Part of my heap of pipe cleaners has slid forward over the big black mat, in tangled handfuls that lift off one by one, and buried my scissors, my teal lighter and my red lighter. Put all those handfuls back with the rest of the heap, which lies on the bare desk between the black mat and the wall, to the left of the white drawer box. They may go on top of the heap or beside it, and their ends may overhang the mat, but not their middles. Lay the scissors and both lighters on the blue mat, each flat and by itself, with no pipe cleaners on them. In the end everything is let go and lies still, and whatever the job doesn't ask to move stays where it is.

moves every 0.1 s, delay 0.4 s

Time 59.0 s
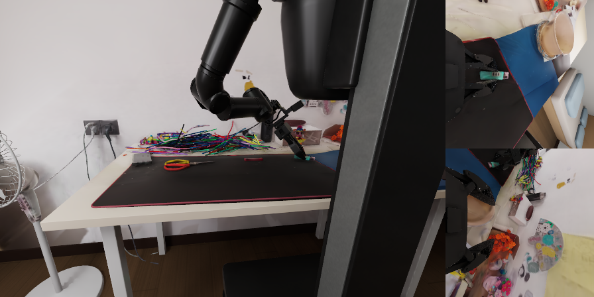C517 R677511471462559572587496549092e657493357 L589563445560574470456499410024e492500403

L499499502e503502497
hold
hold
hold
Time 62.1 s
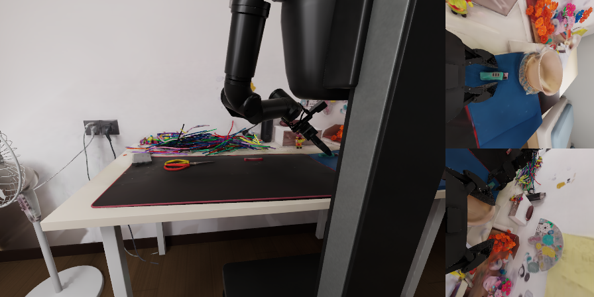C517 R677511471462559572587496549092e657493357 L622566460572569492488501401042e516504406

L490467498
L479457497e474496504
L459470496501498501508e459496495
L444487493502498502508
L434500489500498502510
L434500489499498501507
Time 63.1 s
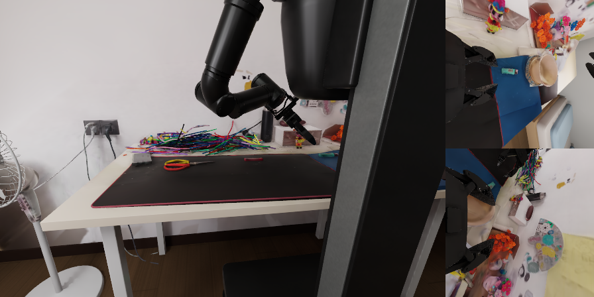C517 R677511471462559572587496549092e657493357 L598552456571570494491501400051e494502399

L433500490500497502500e466476466
L433500491499497503500e469473467
L436500490499497502500
L436500492500497502500
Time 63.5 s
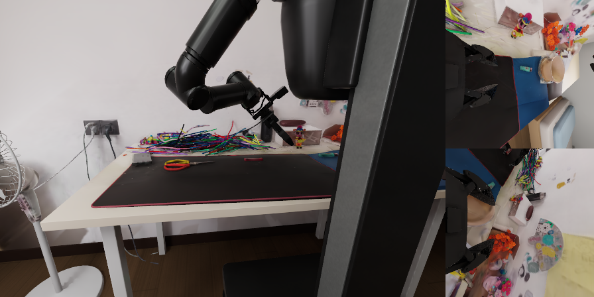C517 R677511471462559572587496549092e657493357 L569552452570572497495501400054e474493386

L451502493499498502500
L467502496
L486501497
L494501498
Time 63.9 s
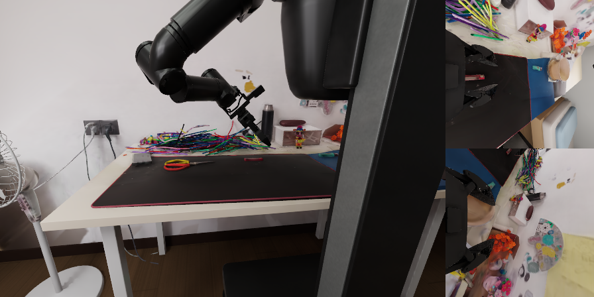C517 R677511471462559572587496549092e657493357 L544551449569573499498500400054e462483376

hold
hold
hold
L500506500500499500500
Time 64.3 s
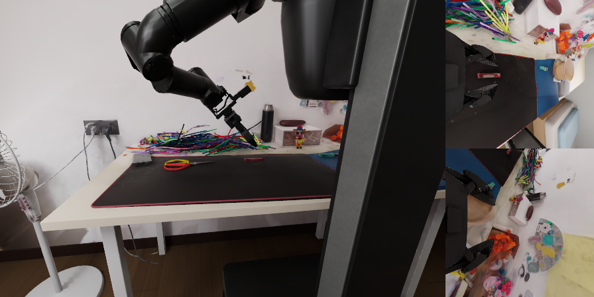C517 R677511471462559572587496549092e657493357 L536552448567574499499500400054e458477373

L499513500500498500500
L499525499500497500500
L499533498500497500500
L500530497
L501523498
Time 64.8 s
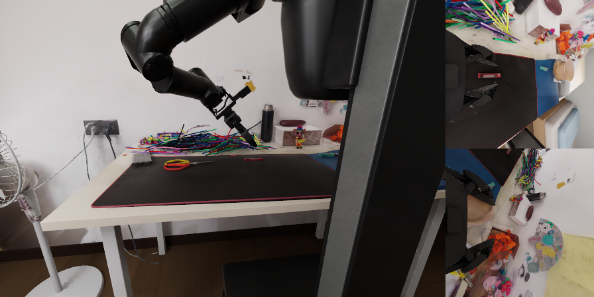C517 R677511471462559572587496549092e657493357 L535553448567574500500500400054e459478373

L501516502
L500514502
L500508501500499500460
L501503501500499500460
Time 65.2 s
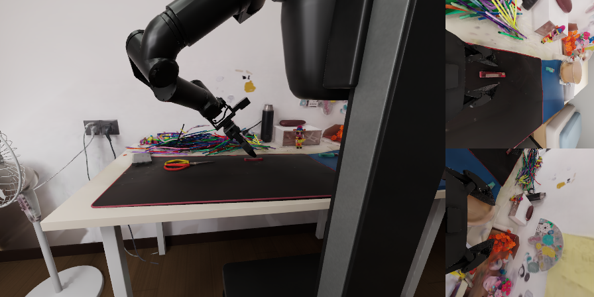C517 R677511471462559572587496549092e657493357 L535564447567574502503500400054e461481372

L501500501500500500460
L501500500500500500472
L501500500500500500484
L500501500500500500484
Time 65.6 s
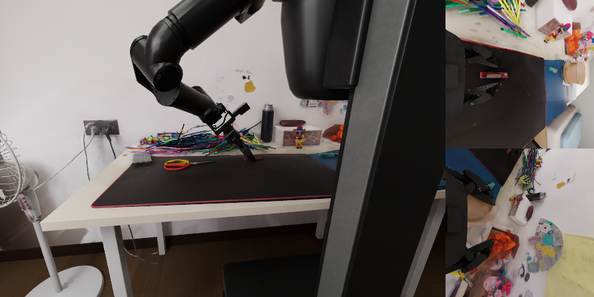C517 R677511471462559572587496549092e657493357 L535568448567574502503500400037e463483373

L500500500500500500484
L500495500
L500489500
L500477500
L500469500
L500472500e494492495
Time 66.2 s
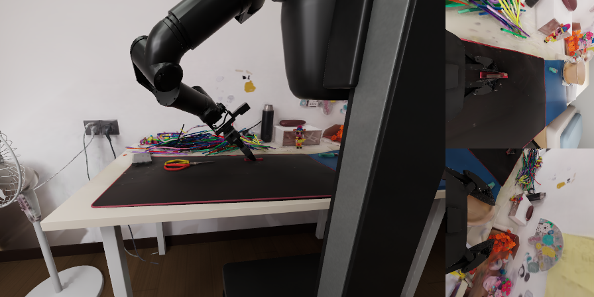C517 R677511471462559572587496549092e657493357 L535567448567574502504500400017e462482372

L499480500e497496495
L499491499
L500496500
hold
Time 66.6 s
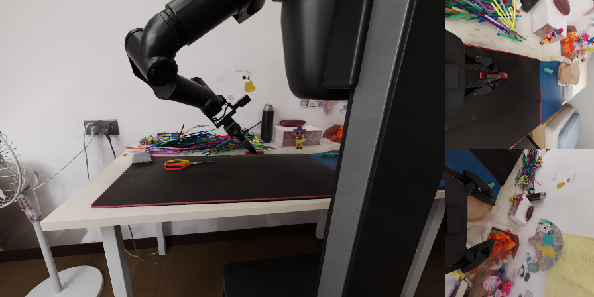C517 R677511471462559572587496549092e657493357 L535558448567574502503500400017e460480372

hold
hold
L510500499500501500490
L520500499500502500490
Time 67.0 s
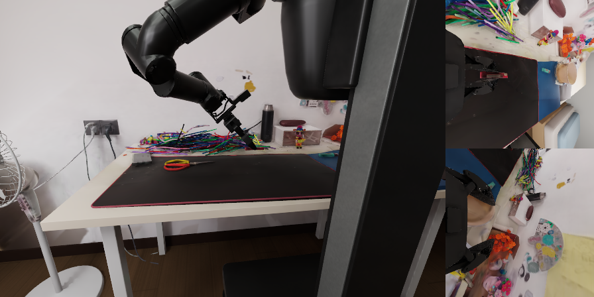C517 R677511471462559572587496549092e657493357 L535555448567574502504500400017e460479371

L545499499500504500490
L562499499500505500490
L576497498500506498490
L576498498500506498490
L577497498500506498490
L577497498500507499490e550530525
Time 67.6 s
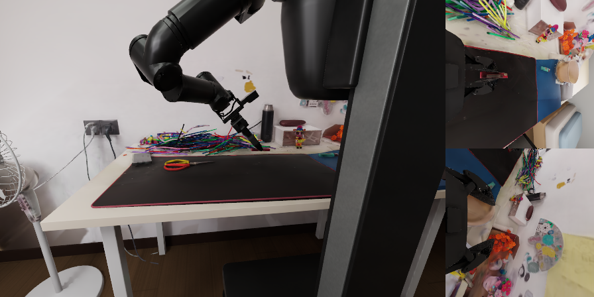C517 R677511471462559572587496549092e657493357 L545556447566575500501499400017e464484374

L576499498501507499490e553527525
L577499497500506498490
L574500497500505497490
L574499498501506495490
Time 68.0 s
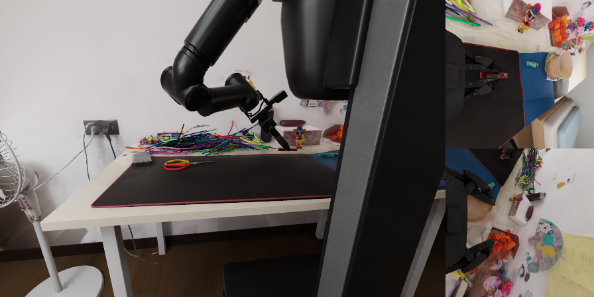C517 R677511471462559572587496549092e657493357 L574556447566575495494499400017e480497383

L568503498501505495490
L562506499501505496490
L538516499500503498490
L517525500
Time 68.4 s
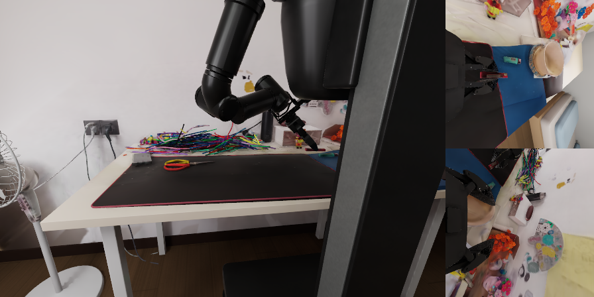C517 R677511471462559572587496549092e657493357 L603556445568573490486500401017e500505392

L502526500e499498508
L501519500e496498509
L499509502
L499504501
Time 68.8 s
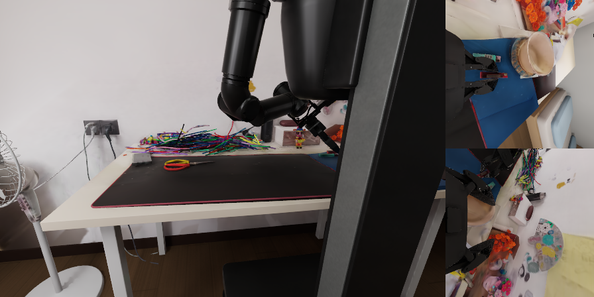C517 R677511471462559572587496549092e657493357 L623560444571569487481502402017e514507397

hold
hold
L500500500500500500518
L500500500500500500518
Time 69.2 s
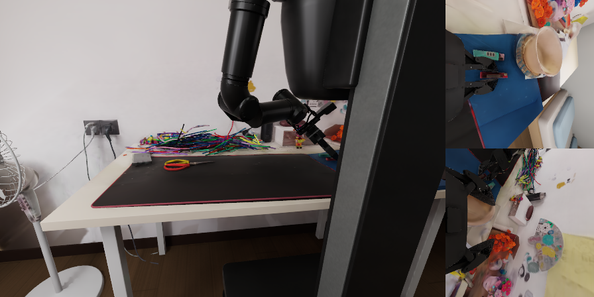C517 R677511471462559572587496549092e657493357 L624567444571570487481501402017e513506399

L500500500501500500516
L500500501501500500507
hold
hold
hold
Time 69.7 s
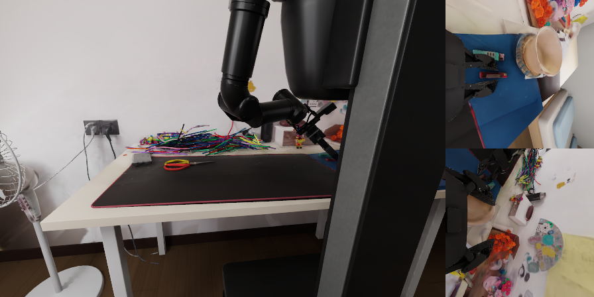C517 R677511471462559572587496549092e657493357 L624567444571570487481501402029e513506399

hold
L500490500
L500480500
L487466499
L473459498500498500500
L451473499500496500510
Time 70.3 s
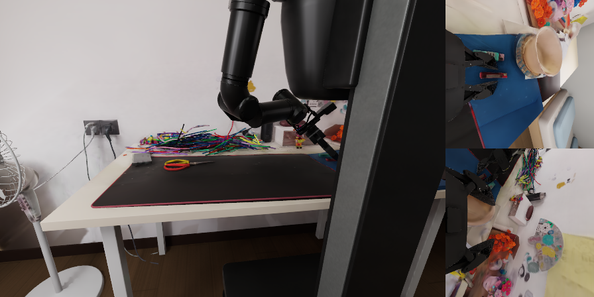C517 R677511471462559572587496549092e657493357 L623566445571570488481501402033e513506399

L439490495500495500510e447492476
L428502495499494501514
L429500495500494501510
L428500496500493501512
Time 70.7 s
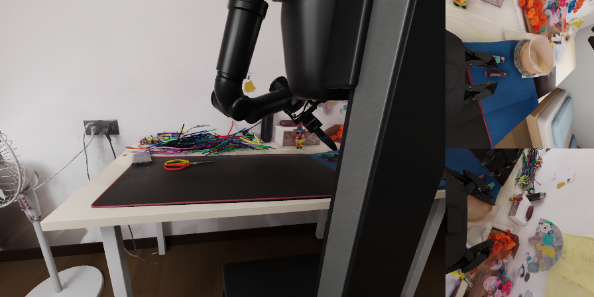C517 R677511471462559572587496549092e657493357 L614552444571569489483502401035e503505396

L428501495500494501509
L428501496500494501507
L427501496500493502500e462467464
L427502496499493502500e466465466
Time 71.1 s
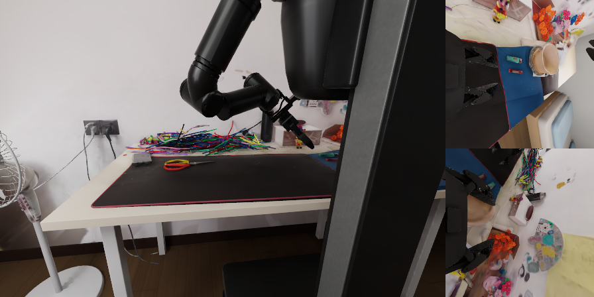C517 R677511471462559572587496549092e657493357 L590552443571570494490501401048e485500387

L427502495499494502500
L425503497500494502500
L425503496499493502500
L425503495499493503500
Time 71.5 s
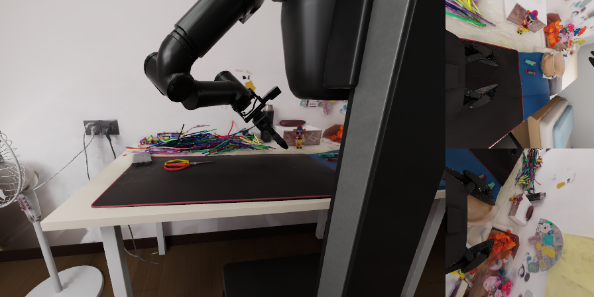C517 R677511471462559572587496549092e657493357 L562552441571570499498501400056e468488374

L425502495499494503500e487467480
L426503494499494502500e495477480
L426503494499493501500
L426502494499493502500
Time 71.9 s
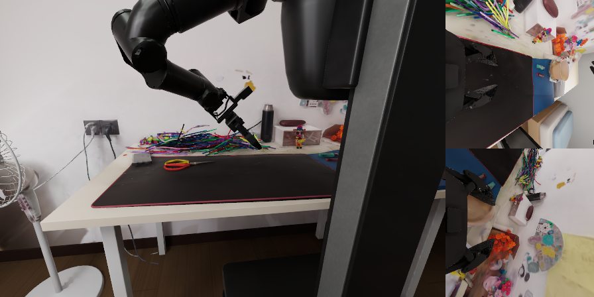C517 R677511471462559572587496549092e657493357 L535552440571570505506501400056e456472365

L426502495499493502500
L429501496499493501500
L430502496499493501500e503505498
L448501497499495501500e503506500
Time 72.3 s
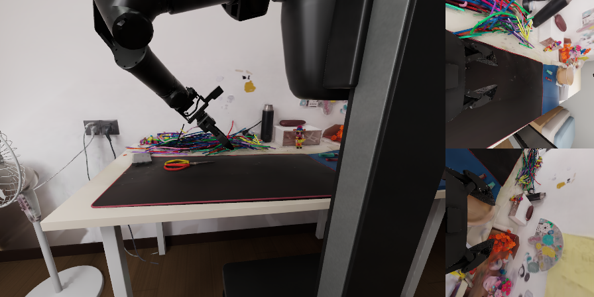C517 R677511471462559572587496549092e657493357 L503552438569572510514501401056e453462358

L465500500500496501500
L484499501
L493500501
hold
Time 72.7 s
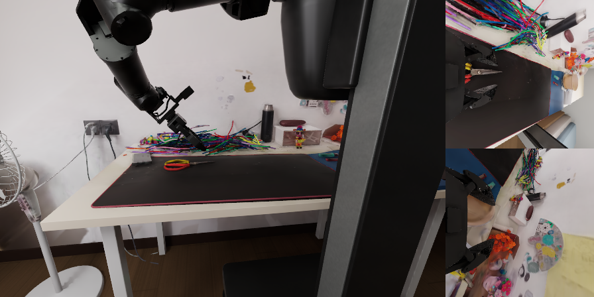C517 R677511471462559572587496549092e657493357 L478552436567573514522499402056e453461357

hold
hold
hold
L499508499
